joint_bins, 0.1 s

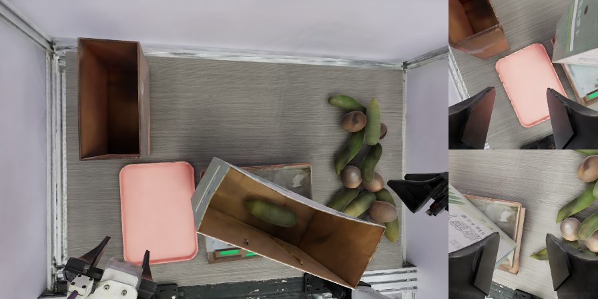R joints -7 100 124 -77 -25 -3, 381 -285 328, 60 35 -72, 18 -93 -31, 58. L joints 7 78 114 -79 23 20, 284 290 381, 71 -29 -64, -38 -93 0, 65. Camera 455 204 852, -1 -17 -99, 0 -99 17

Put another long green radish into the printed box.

124 130 122 131 131 132 186 128 128 128 128 128 128 189
